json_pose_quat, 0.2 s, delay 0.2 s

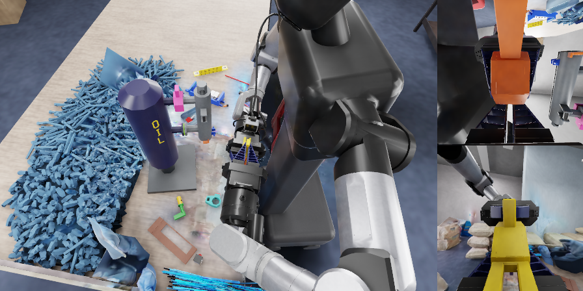R 190 149 235, 18 92 34, 98 -21 7, 24. L 175 95 284, -21 -97 -10, 98 -21 5, 10. Camera 278 469 887, -3 -53 -85, -100 5 0
{"right": {"position": [0.190, 0.149, 0.235], "rotation": [0.499, -0.429, -0.381, -0.650], "gripper": 0.024}, "left": {"position": [0.175, 0.095, 0.284], "rotation": [0.436, 0.588, 0.450, -0.511], "gripper": 0.010}}

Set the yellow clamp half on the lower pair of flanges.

{"right": {"rotation": [0.497, -0.431, -0.383, -0.648], "gripper": 0.021}, "left": {"position": [0.175, 0.095, 0.283], "rotation": [0.438, 0.590, 0.448, -0.509], "gripper": 0.000}}
